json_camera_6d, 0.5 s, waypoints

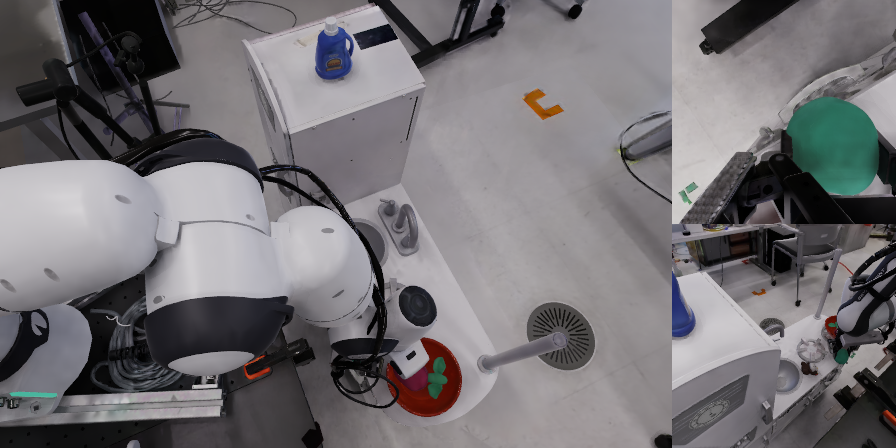R 66 293 986, -19 48 85, 15 -85 51, 56. Camera 1046, 0 -42 -91
{"arm": {"position": [0.066, 0.293, 0.986], "rotation": [-0.970, -0.224, -0.094, 0.146, -0.847, 0.511], "gripper": 0.056}}

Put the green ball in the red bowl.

{"arm": {"position": [0.064, 0.277, 0.967], "rotation": [-0.979, -0.174, -0.107, 0.097, -0.858, 0.505], "gripper": 0.016}}
